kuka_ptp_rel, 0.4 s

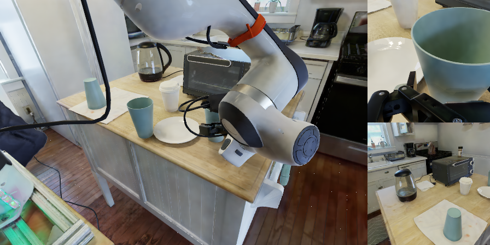R joints -48 49 -9 -92 66 94 38, 512 -351 57, 55 72 -42, 79 -62 -3, 87. Camera 11 -564 405, 70 47 -53, 54 -84 -3

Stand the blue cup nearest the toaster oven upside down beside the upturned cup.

PTP_REL {A1 -0.01, A2 -0.12, A3 -0.13, A4 -0.32, A5 0.31, A6 0.09, A7 -0.41}
GRIP(48.0)
